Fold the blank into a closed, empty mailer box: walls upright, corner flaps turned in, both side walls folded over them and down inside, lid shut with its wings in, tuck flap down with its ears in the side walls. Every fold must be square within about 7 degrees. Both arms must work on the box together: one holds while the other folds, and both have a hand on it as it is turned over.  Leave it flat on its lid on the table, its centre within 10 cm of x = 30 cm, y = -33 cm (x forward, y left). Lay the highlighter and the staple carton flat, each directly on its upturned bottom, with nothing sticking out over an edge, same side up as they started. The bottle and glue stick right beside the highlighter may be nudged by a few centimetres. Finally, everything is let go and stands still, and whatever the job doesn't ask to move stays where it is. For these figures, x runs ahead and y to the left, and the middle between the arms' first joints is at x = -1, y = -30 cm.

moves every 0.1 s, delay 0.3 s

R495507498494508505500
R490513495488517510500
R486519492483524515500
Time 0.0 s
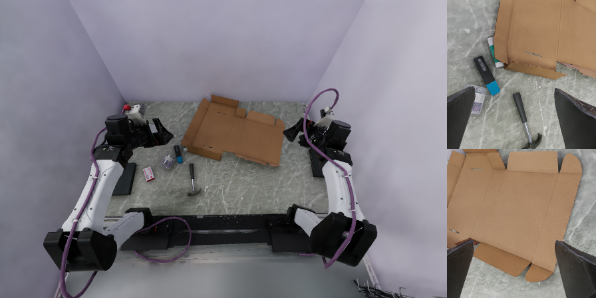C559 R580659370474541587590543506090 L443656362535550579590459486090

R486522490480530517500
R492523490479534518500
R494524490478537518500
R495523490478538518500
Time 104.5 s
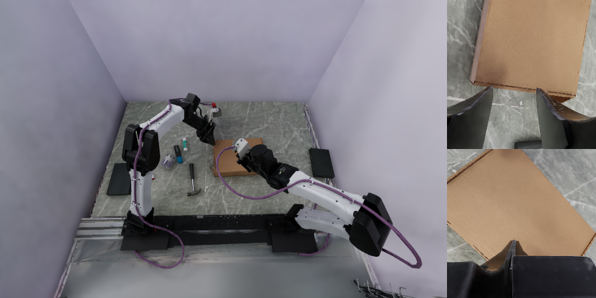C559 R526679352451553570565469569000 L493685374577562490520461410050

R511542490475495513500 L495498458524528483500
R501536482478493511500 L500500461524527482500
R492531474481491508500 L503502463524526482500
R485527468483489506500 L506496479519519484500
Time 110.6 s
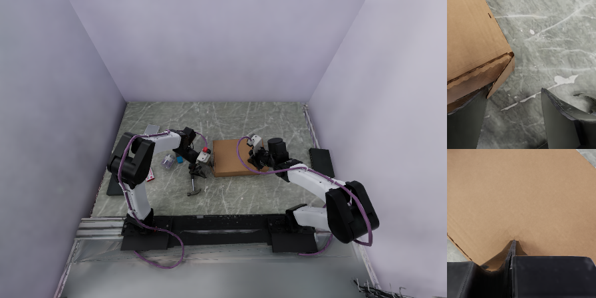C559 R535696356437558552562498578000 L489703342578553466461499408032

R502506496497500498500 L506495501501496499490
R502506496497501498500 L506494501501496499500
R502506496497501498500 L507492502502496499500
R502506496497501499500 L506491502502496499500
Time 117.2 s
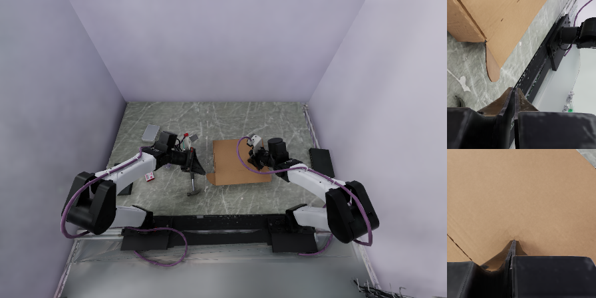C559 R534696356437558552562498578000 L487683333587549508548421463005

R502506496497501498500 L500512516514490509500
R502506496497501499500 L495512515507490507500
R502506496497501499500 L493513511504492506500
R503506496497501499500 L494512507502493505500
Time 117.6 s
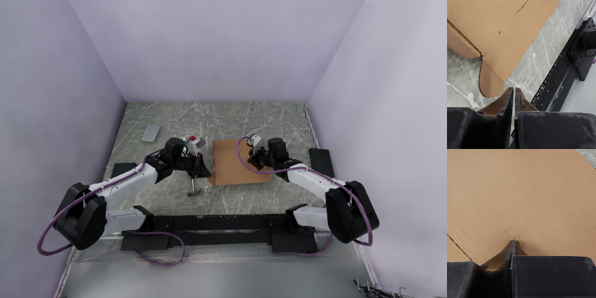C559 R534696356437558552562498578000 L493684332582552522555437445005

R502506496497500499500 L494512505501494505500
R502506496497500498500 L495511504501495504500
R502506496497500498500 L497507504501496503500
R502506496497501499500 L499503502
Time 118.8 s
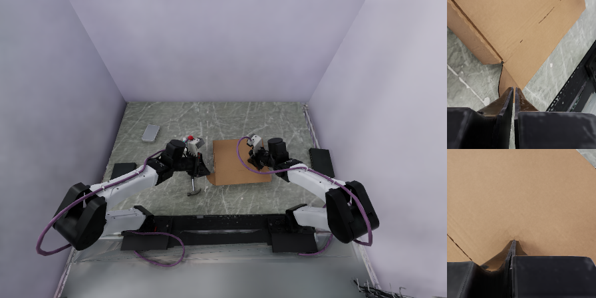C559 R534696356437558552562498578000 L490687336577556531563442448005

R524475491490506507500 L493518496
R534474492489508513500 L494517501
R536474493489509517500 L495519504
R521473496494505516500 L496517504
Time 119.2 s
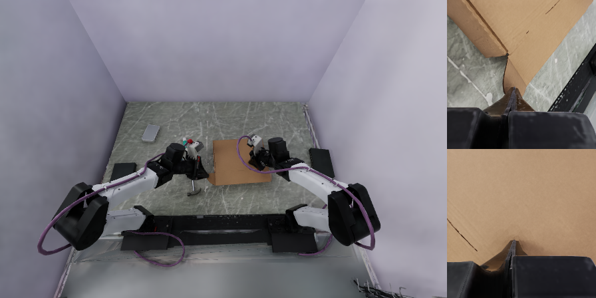C559 R537696353439563548563502577000 L489692333576557530564442449000

R519472495495503517500 L499517504
R521471495495503518500 L502515504502503499500
R518471499498502515500 L502512504502503499500
R522473500498503515500 L504515503
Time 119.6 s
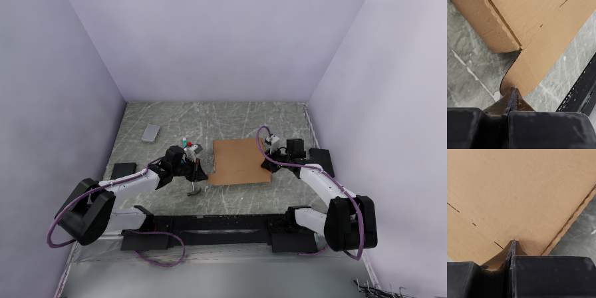C559 R551696349440566545573523564000 L488697334576557530564442450000

R523477497496502516500 L506514504
R519479499498501514500 L506512503
R520489498501500511500 L508512502
R515498496505497509500 L510510502
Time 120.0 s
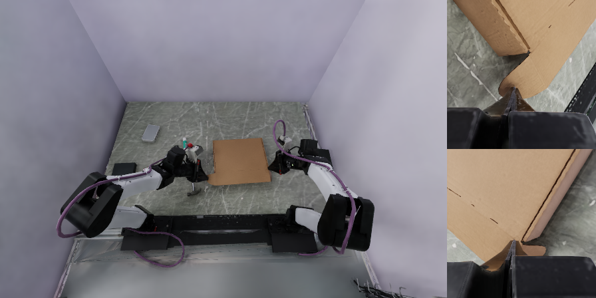C559 R559694345436563543575540553000 L488701335576557530563442449000

R514510496507496506500 L512509502
R514518498509497504500 L510509503
R505513500510495502500 L507506504
R498510506512496501500 L507503505
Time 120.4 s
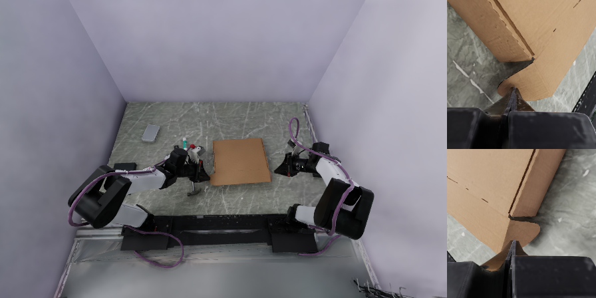C559 R567696342432561541573553544000 L490704335577556529562442447000

R495507515514497499500 L506503505
R494505517514498499500 L506503505
R492502519513499500500 L506503505
R492497522512500500500 L507502506
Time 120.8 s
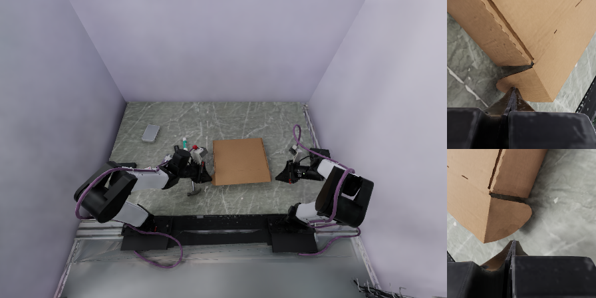C559 R568704337429560538571556543000 L493705335578556529562442447000

R493494521511500501500 L506500506
R494492521510500501500 L506499506
R496491520510501501500 L507498507
R494491518509501501500 L507498507
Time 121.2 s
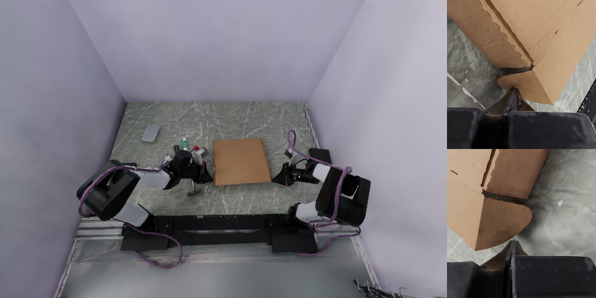C559 R565709336429559538570554546000 L493707335577557529562442447000

R493491517509501501500 L507498508
R494489518509500500500 L505498508
R496488519510501500500 L505498508
R498487519510501499500 L504498507
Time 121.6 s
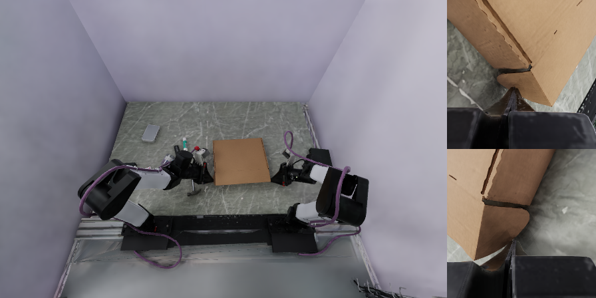C559 R562710337429559538570555546000 L494707335577557529562442447000

R499487518510501499500 L504498507
R500487518510500499500 L504498506
R502487518510500499500 L502499504
R503488517510500499500
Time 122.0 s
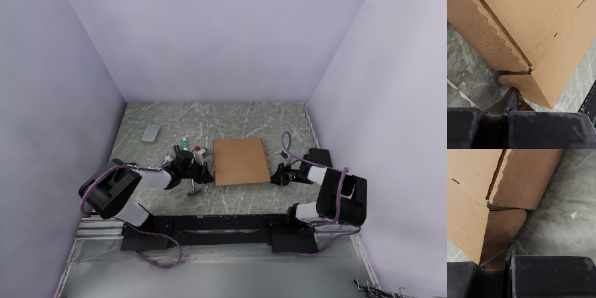C559 R560710337428558538569555546000 L495707336577557529562442447000

R503488517510500499500
R502488517510500499500
R502489516509500499500
R501490513507500500500
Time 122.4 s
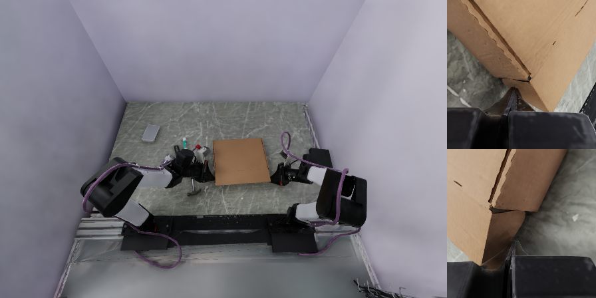C559 R560710337428558539569555547000 L496706337577556529562442447000

R500493508504500500500
R499495505
R499495504
R500497503
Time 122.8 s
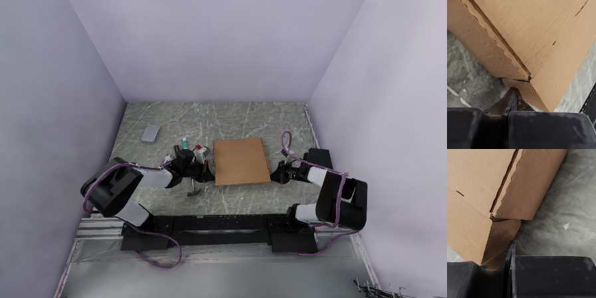C559 R561708340430557543571551549000 L496706337577556529562442447000

R500498501
hold
hold
hold
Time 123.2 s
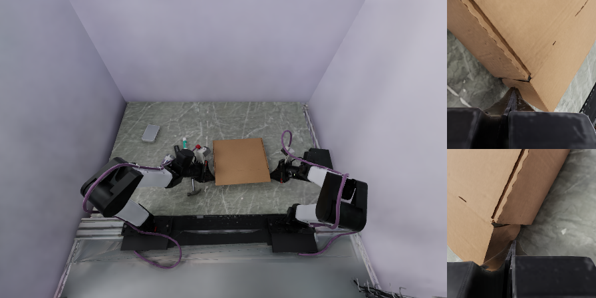C559 R561707342429556544571550550000 L496706337577556529562442447000

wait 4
R499501498
R499501498
hold
hold
L501500499
L502500500
L502500500
hold
L502499500
L502499501
R502501500 L500499501
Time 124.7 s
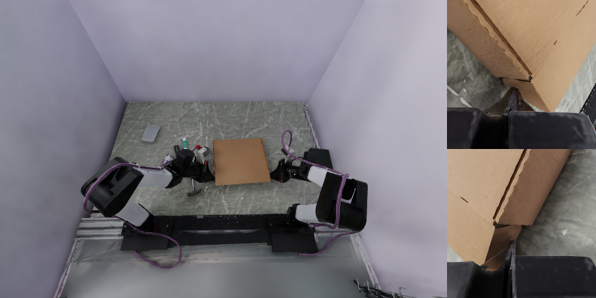C559 R561707342429556543570550550000 L496707336577557529562442447000

R504501500 L498499501
R508499500 L493497501
R511497501 L489496500
R513496503 L487495499
R511496503 L485494497
R509497501 L485496493
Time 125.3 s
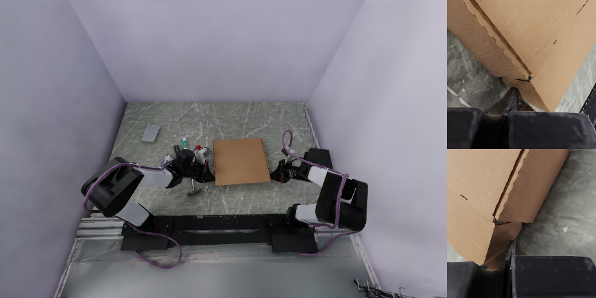C559 R562707341430556543571551549000 L495707337577557529562442448000

R509498500 L484498490
R509497501 L483502488498502501500
R508498501 L485503488497502501500
R504499501 L488504488497503501500
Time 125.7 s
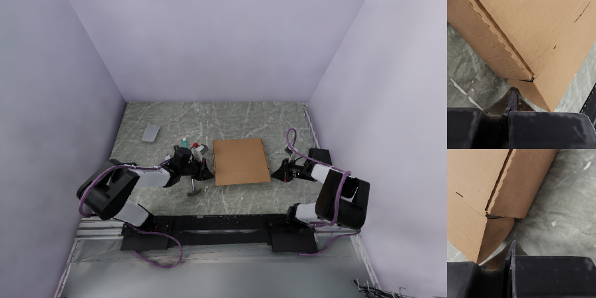C559 R565706342430556544571551549000 L493704339577555532563442447000

R502499500 L491504489498503501500
L492504489498503501500
R501500502 L493504490498502501500
R502500502 L493504490498502501500
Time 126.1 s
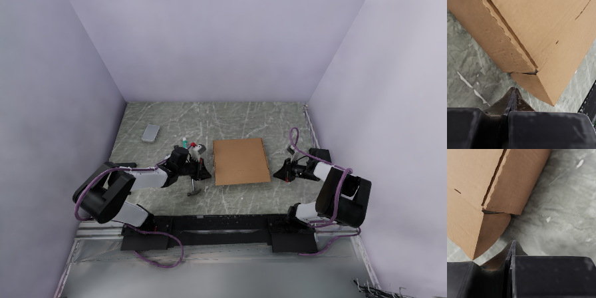C559 R567705342430556543571551549000 L491703338577555532563442448000

R502500503 L494503491
R501499502 L496502494
L499501497
hold
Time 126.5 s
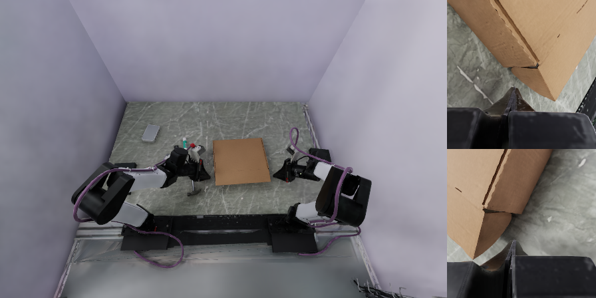C559 R567705342429556543570551550000 L490704337577556530562442448000

hold
hold
hold
L505502501
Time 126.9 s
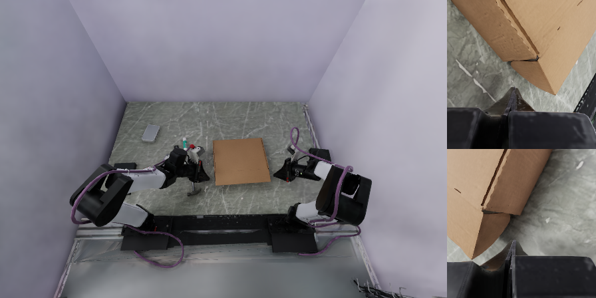C559 R567705342429556543570551550000 L489704336577556529562442448000

L510504501
L511504502
L513505503
L513502507
L515500510502497499500
L514499511502497498500
L514497512503497498500
L515494513503497498500
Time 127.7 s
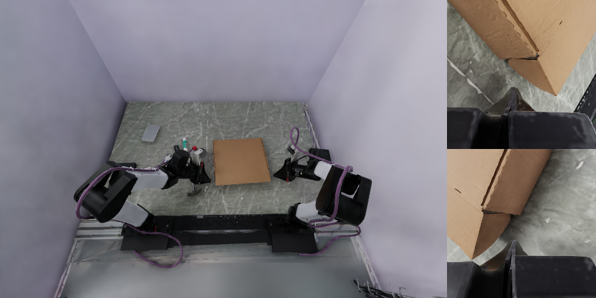C559 R567705342429556543570551550000 L491707334577558526562441448000

L514492513504497498500
L514492513504497498500
L512493513503497498500
L511493513503497498500
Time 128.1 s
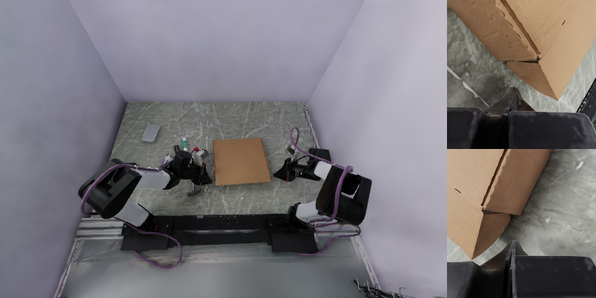C559 R567705342429556543570551550000 L493708333577558526562441448000

L510493513503497498500
L510493512503497498500
L510493512503497498500
L510493511503498498500
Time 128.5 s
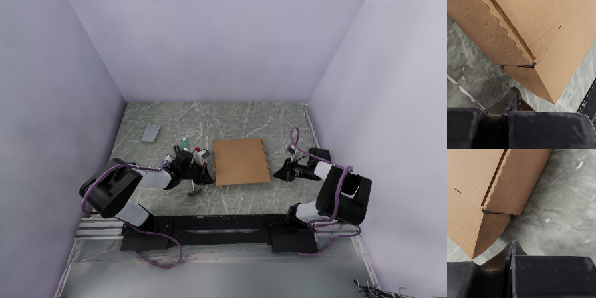C559 R567705342429556543570551550000 L494708334577558526562441448000

L508494510503498498500
L505496507
L502499504
L500500501
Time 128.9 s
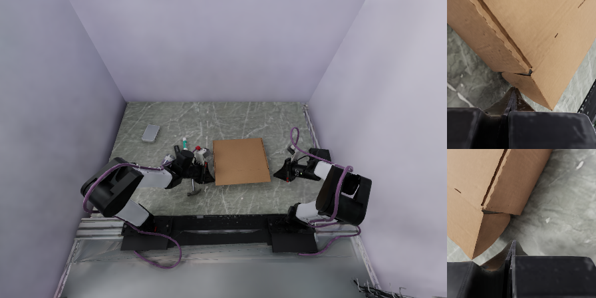C559 R567705342429556543570551550000 L495707335577557528562441448000

hold
hold
hold
R502486500503498497500 L489496498500500501540
